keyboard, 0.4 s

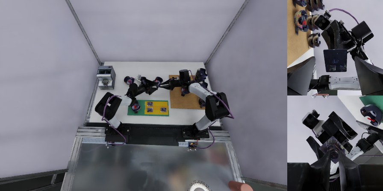R 111 766 497, -88 41 22, 15 70 -70, 15. L 68 765 493, 84 2 55, 1 -100 2, 75. Camera 966, -3 88 47, 100 3 0

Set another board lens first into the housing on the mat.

R> x15 L> x3
